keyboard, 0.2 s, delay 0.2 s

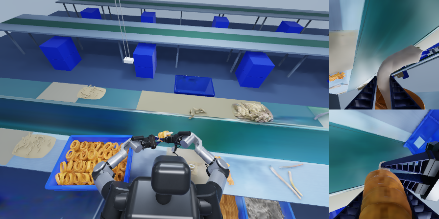R 16 1074 560, -64 70 32, -75 -46 -48, 61. L -13 1114 560, 64 63 44, -29 -33 90, 22. Camera 1264, 2 77 64, 100 -3 0

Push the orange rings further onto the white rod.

R> a3 f3 w1 x40 L> x22
